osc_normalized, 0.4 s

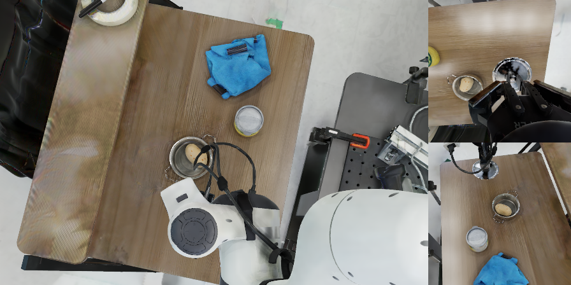R 570 162 88, 0 0 -100, -4 100 0, 17. Camera 551 118 1175, 4 -12 -99, -95 -30 0

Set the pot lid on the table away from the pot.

[-0.016, 0.051, -0.285, 0.000, 0.000, 0.000, 1.00]
